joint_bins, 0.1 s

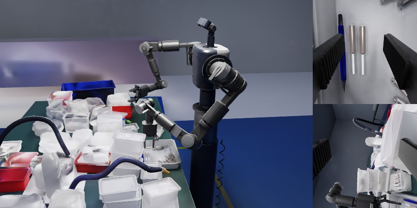R joints -5 78 -84 -107 -60 96 -121, 504 -247 286, 68 74 1, 14 -12 -98, 74. L joints 50 86 -47 -85 138 -100 -138, 393 122 75, 0 -27 -96, -100 3 -1, 46. Camera 523 1775 962, -10 -93 -34, -99 11 0

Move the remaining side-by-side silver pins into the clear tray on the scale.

128 128 128 128 128 128 128 255 128 128 127 128 128 128 129 163
